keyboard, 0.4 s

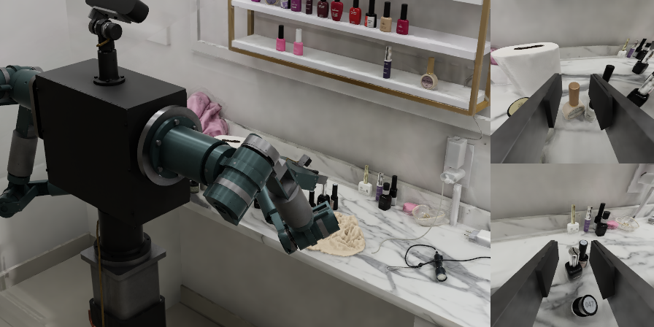R 208 956 1925, 77 40 49, 54 0 -84, 34. L -82 959 2021, 76 28 59, 61 0 -79, 29. Base. Head 0 37. Camera 1061, 0 43 90, 100 0 0

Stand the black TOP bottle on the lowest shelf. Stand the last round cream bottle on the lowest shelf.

R> d7 f9 w4 L> d5 f9 w5
